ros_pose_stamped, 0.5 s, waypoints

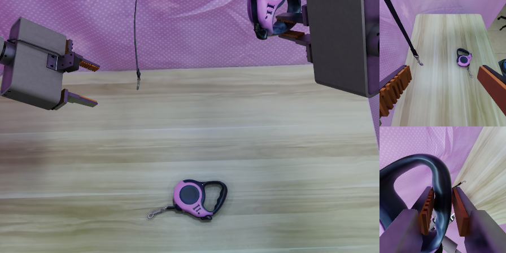R 475 -136 549, 59 52 -62, -60 -22 -77, 18. L 493 186 352, 2 -73 -68, -100 -3 0, 68. Camera 86 4 1069, 41 0 -91, 0 -100 0
right_pose: {position: {x: 0.4755, y: -0.1356, z: 0.5491}, orientation: {x: -0.770, y: 0.463, z: -0.136, w: 0.417}}
right_gripper: {position: 0.0177}
left_pose: {position: {x: 0.4932, y: 0.1856, z: 0.3517}, orientation: {x: 0.657, y: -0.639, z: 0.287, w: 0.278}}
left_gripper: {position: 0.0680}

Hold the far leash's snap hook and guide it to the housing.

right_pose: {position: {x: 0.4519, y: -0.1154, z: 0.6067}, orientation: {x: -0.747, y: 0.450, z: -0.130, w: 0.471}}
right_gripper: {position: 0.0000}
left_pose: {position: {x: 0.4931, y: 0.1855, z: 0.3514}, orientation: {x: 0.658, y: -0.639, z: 0.287, w: 0.277}}
